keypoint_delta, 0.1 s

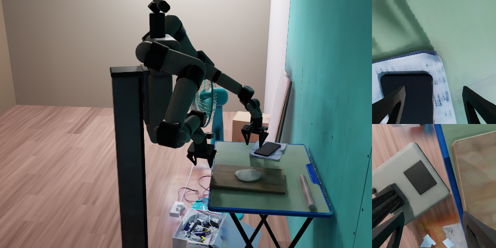R 73 785 1652, 12 96 26, 92 -2 -39, 66. L 324 786 1874, -6 99 -8, -81 0 58, 66. Base. Camera 835, 0 34 94, 100 0 0

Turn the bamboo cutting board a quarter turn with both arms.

R500500500495500502504500499 L500500500496500503504500497 B502497488
